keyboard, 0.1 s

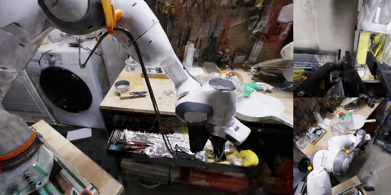R 271 545 326, 19 98 -6, 15 3 99, 32. Camera 453, -1 59 80, 100 2 0

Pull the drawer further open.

-
